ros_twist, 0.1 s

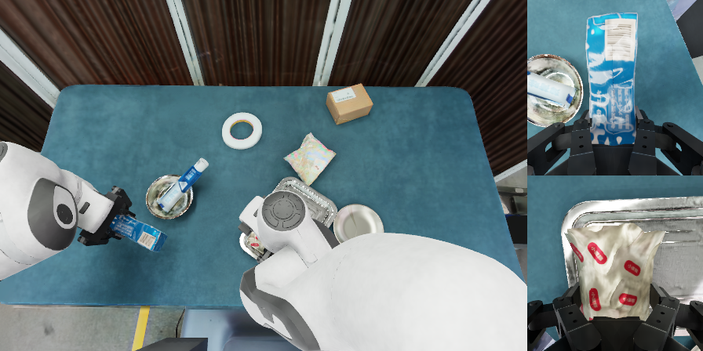R 323 -50 43, -1 -1 -100, 79 -62 0, 73. L 357 316 129, -6 -18 -98, -91 42 -2, 38. Camera 199 -19 834, 37 1 -93, 0 -100 -1

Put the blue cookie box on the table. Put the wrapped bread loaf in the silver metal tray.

right_twist: {linear: {x: 0.000, y: 0.000, z: 0.000}, angular: {x: 0.00, y: 0.00, z: 0.00}}
right_gripper: {position: 0.073}
left_twist: {linear: {x: 0.002, y: 0.205, z: -0.108}, angular: {x: -0.02, y: -0.04, z: 0.17}}
left_gripper: {position: 0.000}
